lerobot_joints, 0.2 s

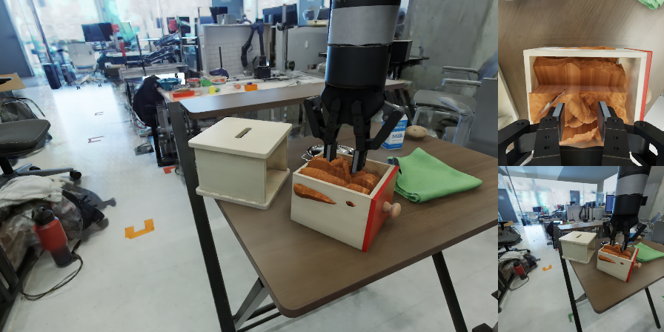R joints -173 -64 102 -128 -90 66, 572 204 108, -1 1 -100, -86 -51 1, 30. Camera 276 464 286, 84 -31 -45, -36 -93 -3
{"j1.pos": -173.2, "j2.pos": -63.7, "j3.pos": 102.2, "j4.pos": -127.9, "j5.pos": -89.7, "j6.pos": 66.2, "grip.pos": 35}

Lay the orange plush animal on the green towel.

{"j1.pos": -173.4, "j2.pos": -71.4, "j3.pos": 98.0, "j4.pos": -116.4, "j5.pos": -89.7, "j6.pos": 66.1, "grip.pos": 0}
